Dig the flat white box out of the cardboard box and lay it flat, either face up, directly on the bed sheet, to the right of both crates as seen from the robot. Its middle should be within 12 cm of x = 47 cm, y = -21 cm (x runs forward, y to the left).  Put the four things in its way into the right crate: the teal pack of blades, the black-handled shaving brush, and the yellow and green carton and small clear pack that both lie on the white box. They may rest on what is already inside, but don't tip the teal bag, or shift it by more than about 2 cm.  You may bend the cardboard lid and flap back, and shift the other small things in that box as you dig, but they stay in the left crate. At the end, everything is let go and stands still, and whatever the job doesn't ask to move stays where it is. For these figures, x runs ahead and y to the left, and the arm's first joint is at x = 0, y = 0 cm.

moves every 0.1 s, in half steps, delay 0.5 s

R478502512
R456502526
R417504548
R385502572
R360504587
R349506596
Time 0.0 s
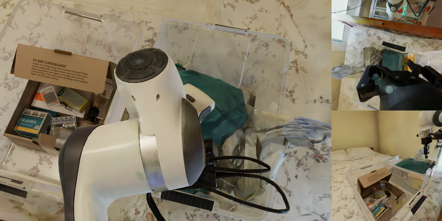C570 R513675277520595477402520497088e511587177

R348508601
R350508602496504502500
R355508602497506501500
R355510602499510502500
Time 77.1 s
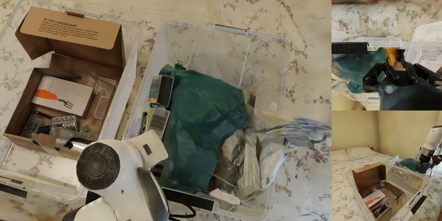C570 R487703286511598518404506526050e514587173

R422456614496576514500
R406474630496576514500
R391494646496576514500
R383508657497574512500
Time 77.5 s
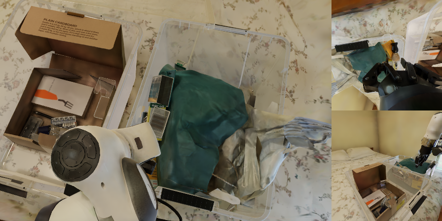C570 R482685290512598518412502547050e514587172

R381528661495574511506
R382542659494576513506
R392572651496572514506
R401596641497568512500
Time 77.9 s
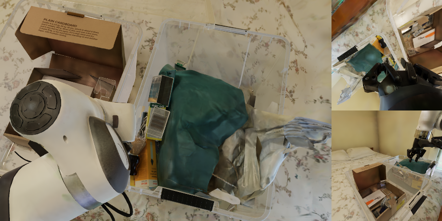C570 R470677302512598516435496576050e510588185

R422630621496556509500
R439652606497546505500
R460668589498538503500
R471676579501534506500
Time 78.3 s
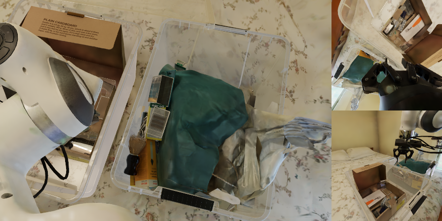C570 R454680321511599512466493594057e506594209

R481676569503530507500
R486670560504528505500
R489650553504526505500
R488632550503522502500
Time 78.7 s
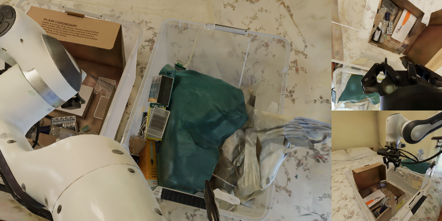C570 R445699333511599507489494599058e500606228

R487604544503518502500
R489584541503516502500
R491556535505512503500
R492536531506508502500
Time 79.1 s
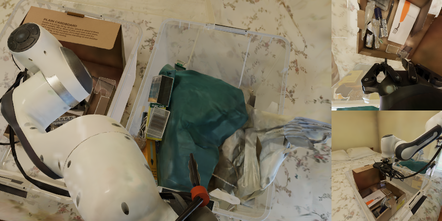C570 R444724339510599505502495600058e497616238

R494522527504506501500
R494516523504506501500
R496516521504506501500
R497518519
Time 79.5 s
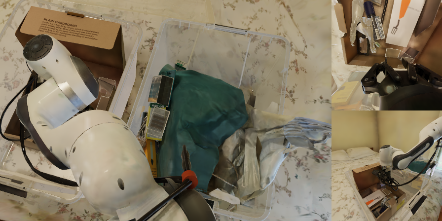C570 R444736341509599504508495600058e495623243

R496518517
R497514512
R497508508
R499502504
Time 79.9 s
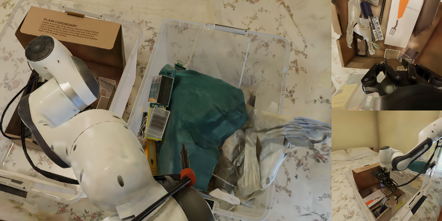C570 R443736343509599505509494599058e494625244

hold
R501496498
R501496498
R502498497
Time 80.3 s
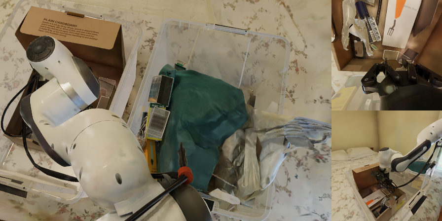C570 R443739344509599506511493599058e494627245

R502498497
R501498496
R501498496
R501498496
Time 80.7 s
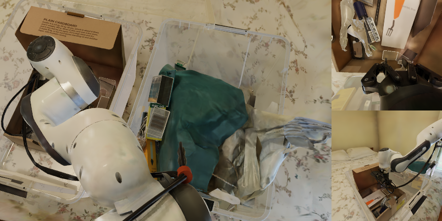C570 R443739345509599506511493599058e493628246

R502498497
R502498497
R502498497
R502498497
R502498497
R502498497
R502498497
R499528497
R497552498
R494570501
R492564504
R492562509
R491554511
R490548515
R490542515
R489538517
R488534518
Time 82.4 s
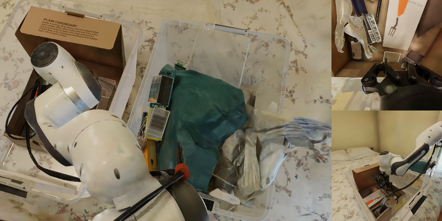C570 R443747344509599505510494599058e493630247

R488532518
R487532520
R489532519
R489528519
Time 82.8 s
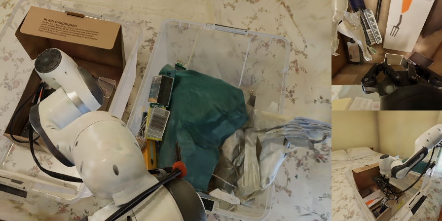C570 R443752343509599505510494599058e492633248

R489522519
R489518519
R491514518
R491512518
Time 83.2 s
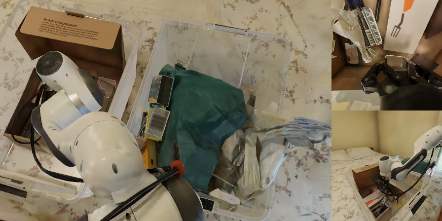C570 R442755343509599505510494599058e491634249

R492512516
R493512514
R495510511
R497506508
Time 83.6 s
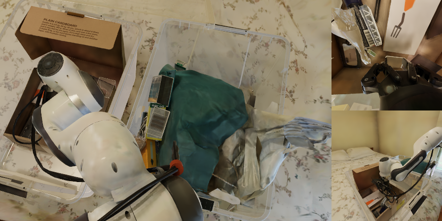C570 R442756343509599505510494599058e491636249

R498502503
hold
hold
R502496497
